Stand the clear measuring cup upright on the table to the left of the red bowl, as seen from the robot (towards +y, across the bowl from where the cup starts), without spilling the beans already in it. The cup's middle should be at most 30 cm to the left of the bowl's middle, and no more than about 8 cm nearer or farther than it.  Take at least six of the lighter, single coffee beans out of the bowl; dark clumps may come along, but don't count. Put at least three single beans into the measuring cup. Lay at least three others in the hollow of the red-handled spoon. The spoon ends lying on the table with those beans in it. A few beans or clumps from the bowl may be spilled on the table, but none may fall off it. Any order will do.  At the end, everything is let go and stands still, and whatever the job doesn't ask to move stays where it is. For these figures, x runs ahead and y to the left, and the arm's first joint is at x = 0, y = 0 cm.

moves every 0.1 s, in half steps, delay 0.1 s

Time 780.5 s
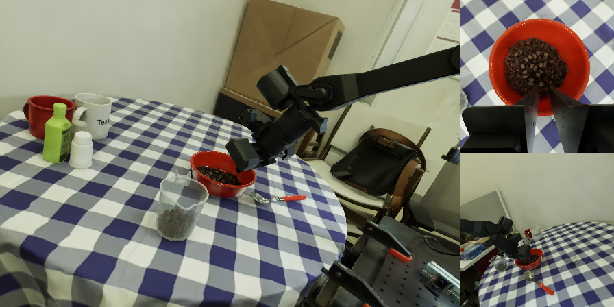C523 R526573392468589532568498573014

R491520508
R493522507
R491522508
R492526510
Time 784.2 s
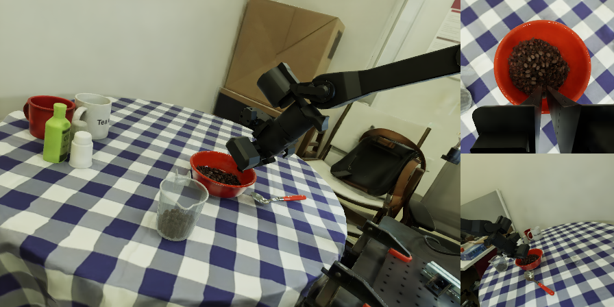C523 R524570389467589532566497575004

R378458316497444494500
R398460317497448494500
R438472371499464496500
R478490447500486498500
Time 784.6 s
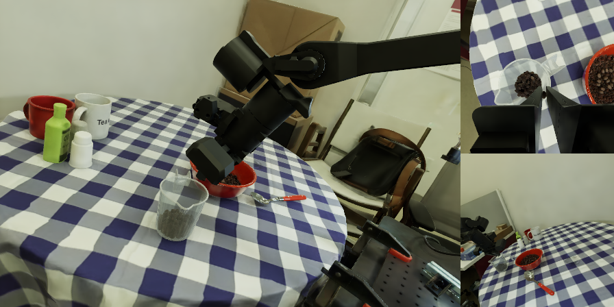C523 R504563355462591517536497593004

R497498492
R501500504
hold
hold
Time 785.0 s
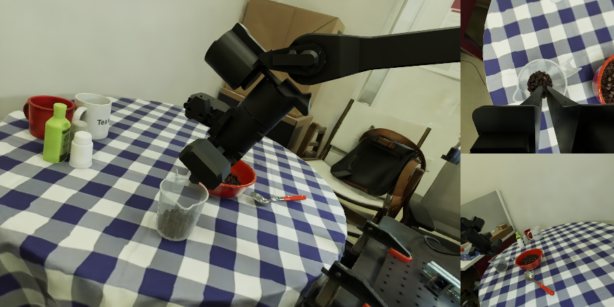C523 R502562351462591516533497594004

hold
hold
R494510503
R489520504
R487526504
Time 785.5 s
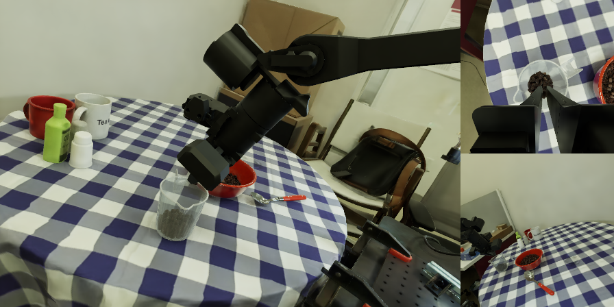C523 R502564351462591516533497594004

R485526507
R485524507
R491514504
R492516503
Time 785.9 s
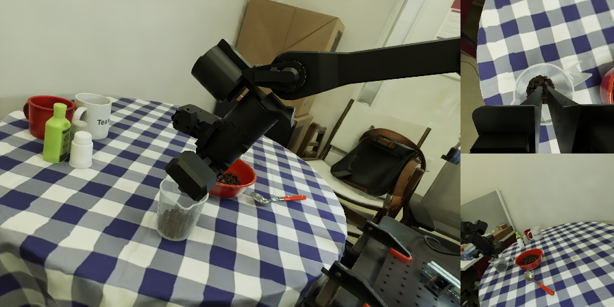C523 R499569352462591516533497594004

R489522506
R487526506
R485526505
R485526505
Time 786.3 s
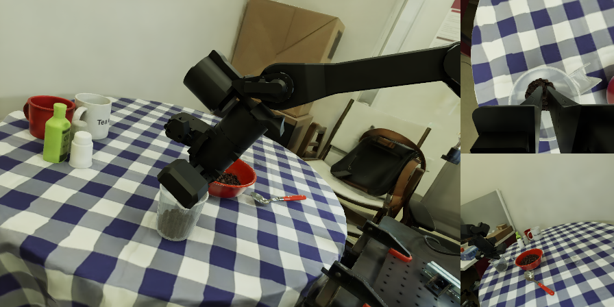C523 R497573353462591516533497594004

R492516503
R498506500500500498514
R500500500500500500511
R498500500500500500505
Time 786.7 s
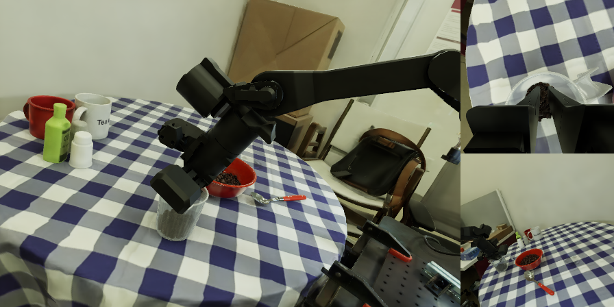C523 R495576354462591516533497594015

hold
hold
hold
hold
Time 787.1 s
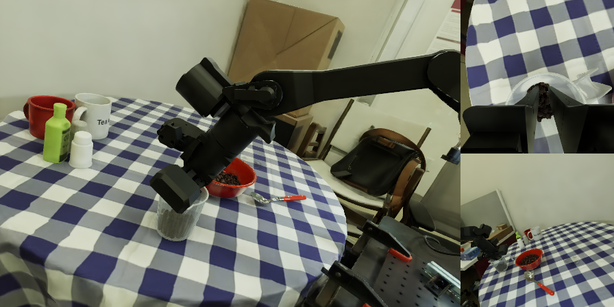C523 R495576354462591516533497594013

hold
R508490499
R511480496
R511472496
R511472496
R509478496
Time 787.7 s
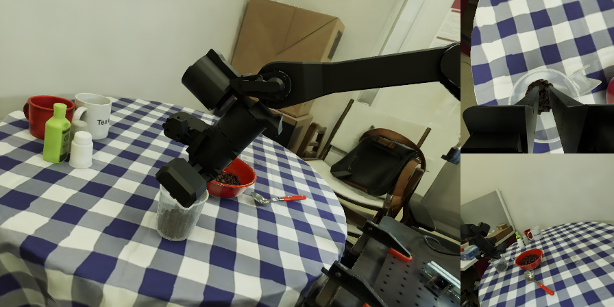C523 R497572353462591516533497594013

R509480496
R511478496
R511472496
R511472496
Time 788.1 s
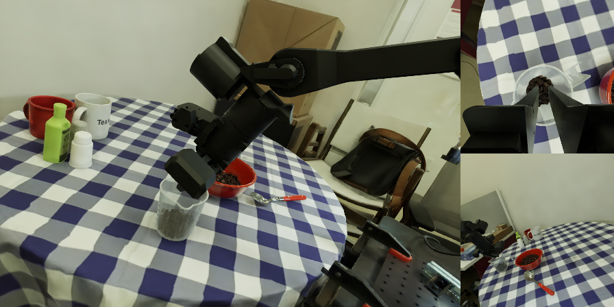C523 R499567353462591516533497594013

R509480496
R504490497
hold
hold
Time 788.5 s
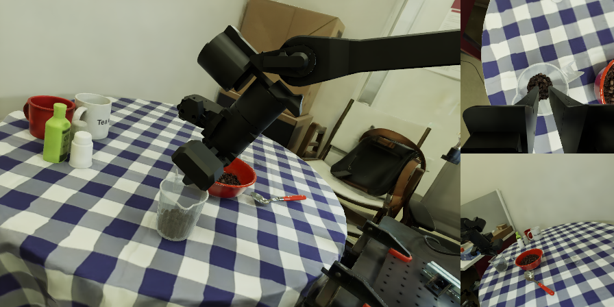C523 R500564352462591516533497594013

hold
R504502532500510502500
R522510610501534504500
R549520698501562506500
R579526742503576508500
R592526721503572508500
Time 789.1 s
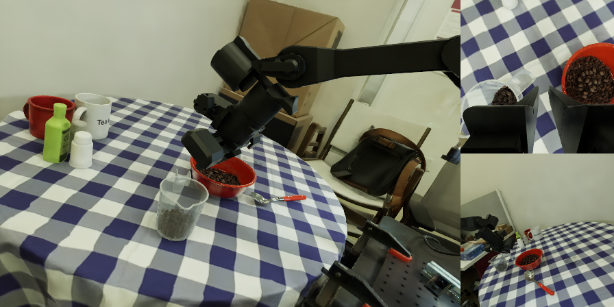C523 R507567378466590527559498581013

R573518648503550506500
R531506558502520502500
R501500508
R496498499
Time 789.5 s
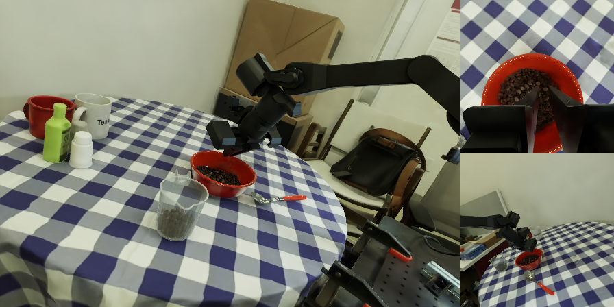C523 R519570405474589538580497560013

hold
hold
hold
hold
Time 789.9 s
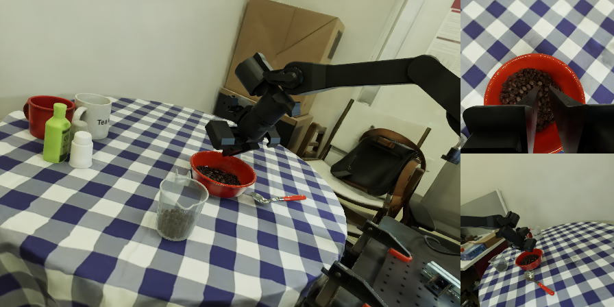C523 R518570404474589538580497560013

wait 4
R496510503
R495522505
R493528507
R492528510
R491520508
